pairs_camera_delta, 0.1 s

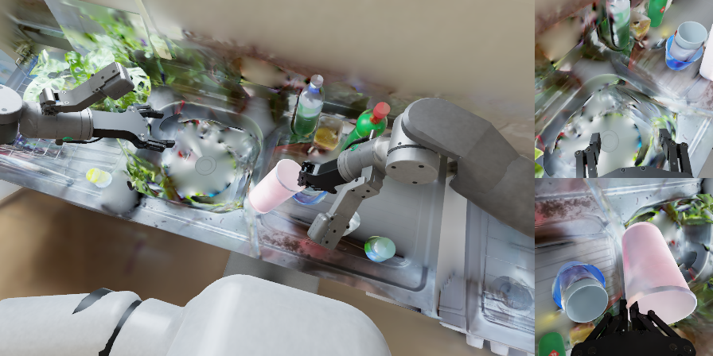R 76 11 552, -44 19 88, -83 -45 -32, 3. L -225 -107 560, 65 -7 76, 43 86 -28, 71. Camera 923, 0 -31 -95

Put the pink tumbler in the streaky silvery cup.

R: position x=+49 y=-36 z=-18 rotation rx=+9.6 ry=+16.3 rz=-10.1 grip=-3 | L: grip=+2
